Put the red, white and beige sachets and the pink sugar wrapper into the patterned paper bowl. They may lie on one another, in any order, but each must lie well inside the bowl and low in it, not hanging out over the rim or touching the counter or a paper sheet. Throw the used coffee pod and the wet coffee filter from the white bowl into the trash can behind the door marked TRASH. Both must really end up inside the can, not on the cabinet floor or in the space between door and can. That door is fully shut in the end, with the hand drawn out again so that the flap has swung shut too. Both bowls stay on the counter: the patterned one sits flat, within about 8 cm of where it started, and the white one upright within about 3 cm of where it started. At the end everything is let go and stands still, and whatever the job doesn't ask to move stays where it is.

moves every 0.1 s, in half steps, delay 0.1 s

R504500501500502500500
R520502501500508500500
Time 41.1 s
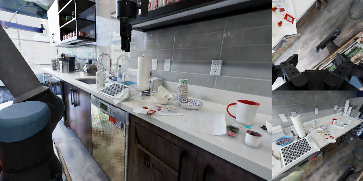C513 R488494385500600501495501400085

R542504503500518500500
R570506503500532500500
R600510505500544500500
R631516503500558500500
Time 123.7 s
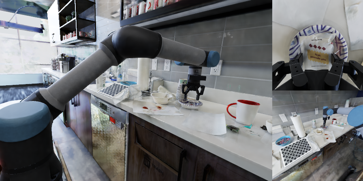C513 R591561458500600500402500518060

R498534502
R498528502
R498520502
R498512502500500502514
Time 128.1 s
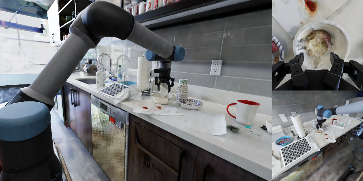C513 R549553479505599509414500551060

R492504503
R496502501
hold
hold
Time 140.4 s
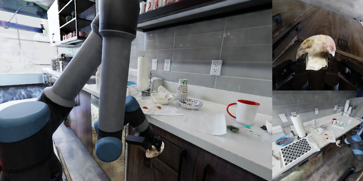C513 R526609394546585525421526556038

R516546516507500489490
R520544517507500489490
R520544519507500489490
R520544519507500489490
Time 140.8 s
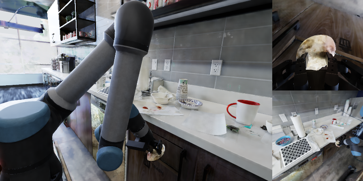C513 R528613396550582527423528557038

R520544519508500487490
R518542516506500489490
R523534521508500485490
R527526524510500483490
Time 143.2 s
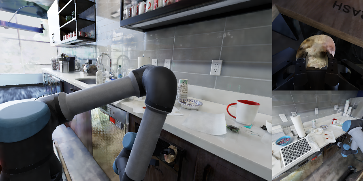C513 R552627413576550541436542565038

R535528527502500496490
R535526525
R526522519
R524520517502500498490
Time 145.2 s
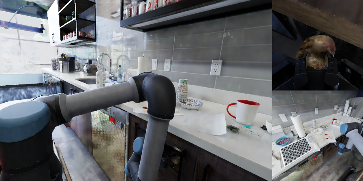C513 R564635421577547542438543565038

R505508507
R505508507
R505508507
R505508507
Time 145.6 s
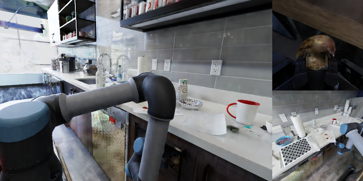C513 R565635421577547542438543565038

R505508507
R505508507
R505508507502498500490
R505508505
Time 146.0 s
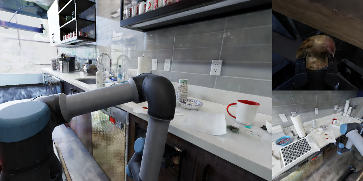C513 R566636422577547542438543565038

R503508504
R503506504
R502506502
R502504502
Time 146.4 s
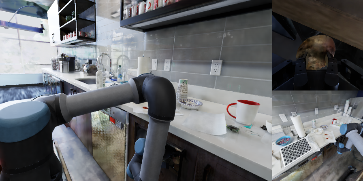C513 R566636422577547543437543565038

R500504502500500500537
R500504502500500500537
R500504502500500500537
R500504502500500500537
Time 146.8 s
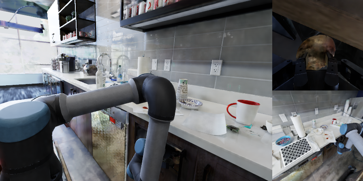C513 R566636422577547543437543565043

R500504502500500500533
R502502500500502500518
hold
hold
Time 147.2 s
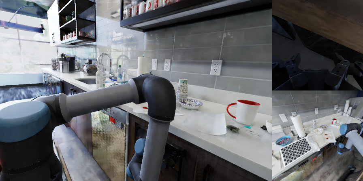C513 R566637423577548543437542565075

hold
hold
hold
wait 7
R496496498500500500485
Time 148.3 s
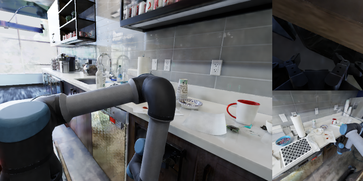C513 R566637423577548543438542566075

R491490493500500500485
R487488490500500500485
R483486490
R481484489
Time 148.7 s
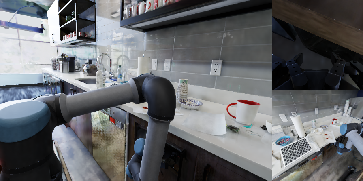C513 R565636421577548542438542566060

R479484491498498500500
R479482491
R479482491
R481480491500500500500
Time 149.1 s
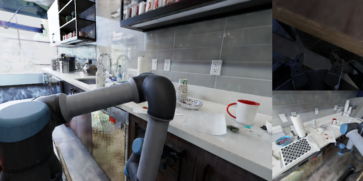C513 R562635420576549542437542565060

R481480491
R481480489
R481480489
R481480489500500500500
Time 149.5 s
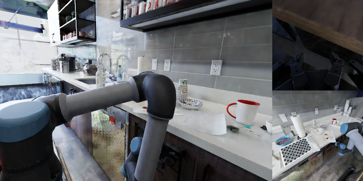C513 R559634418576550542437542565060

R479480489
R479480489
R479480489
R481480489
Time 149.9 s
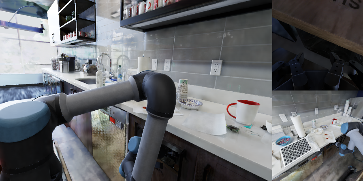C513 R557633417576550542437542565060

R481480489
R476478487
R472476484
R468476482500498500500
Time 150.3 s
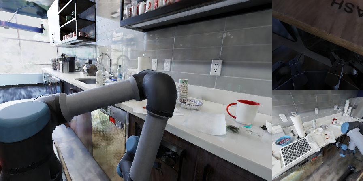C513 R554631415576550541437542565060

R464474481
R474478486
R472478486498498502500
R470478484498500504500
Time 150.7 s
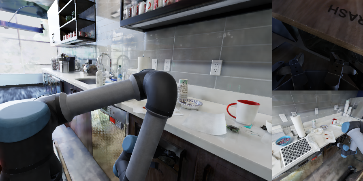C513 R550629413575551542436541565060

R477482487
R474480486498500504500
R472480484498500504500
R468476482495500505500
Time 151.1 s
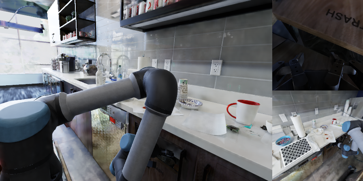C513 R547628411574553541435541564060

R466474479495500507500
R474478484495498505500
R452456466489498519500
R430432449484498530500
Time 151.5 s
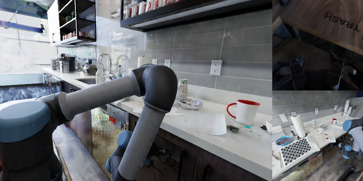C513 R542624408572557539433540563060

R419396441479500538500
R500500500500500500500
R500500500500500500500
R507514507
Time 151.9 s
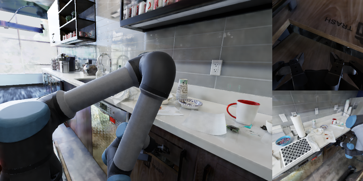C513 R540621406569562538432538562060

R503512504
R492510501
R484510498500498502500
R480506495499498506500
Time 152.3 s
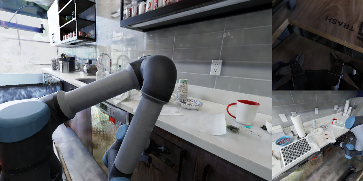C513 R540622406570560538432539562060

R481502493499498508500
R481498493497500508500
R483494492497500508500
R485492492497500506500
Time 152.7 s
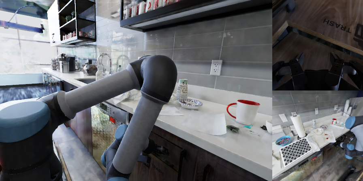C513 R538622405568563538431538562060

R485490492497500506500
R470456480492500513500
R456424466489500523500
R449390459484500528500
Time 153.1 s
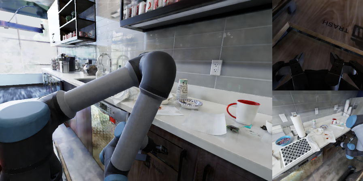C513 R536619404566566537430537561060

R445368455481500534500
R447354457481500534500
R451346459481500536500
R456340464481500536500
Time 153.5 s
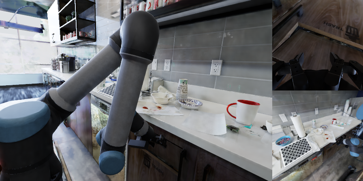C513 R530600398555578531425530558060

R462338469479500538500
R471336476479500540500
R476334483476500541500
R487330494476498545500
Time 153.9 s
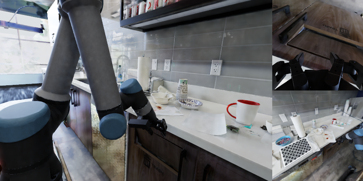C513 R528584396544586525421524557060

R496324501473498549500
R497360506479498538500
R497398506484500528500
R496436503490500517500
